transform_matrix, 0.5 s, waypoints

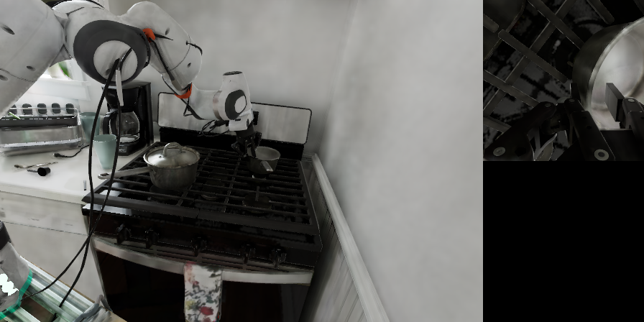R 735 -310 135, 29 -18 -94, 80 -50 34, 33. Camera -118 -605 525, 85 33 -42, 40 -91 9
matrix: 0.534 0.796 0.285 0.735 0.845 -0.503 -0.178 -0.310 0.002 0.336 -0.942 0.135; gripper: 0.033

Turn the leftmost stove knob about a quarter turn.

matrix: 0.123 0.909 0.399 0.634 0.991 -0.130 -0.009 -0.278 0.044 0.397 -0.917 0.172; gripper: 0.028
